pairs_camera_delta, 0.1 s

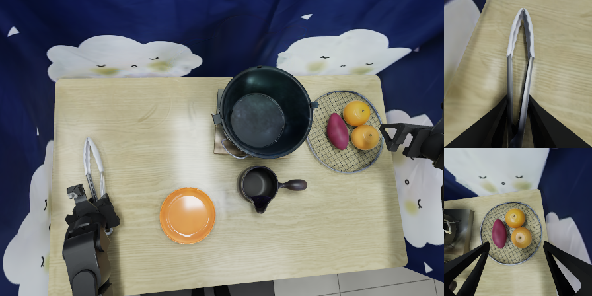R 441 -45 624, -14 -44 89, 98 5 19, 92. L -324 136 670, -25 -41 88, 95 -28 14, 32. Camera 733, 10 -15 -98

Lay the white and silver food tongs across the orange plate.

R: position x=+1 y=-1 z=-5 rotation rx=+0.1 ry=+0.4 rz=-0.1 grip=+1 | L: position x=+2 y=-6 z=-22 rotation rx=+1.0 ry=-0.3 rz=+0.1 grip=-17
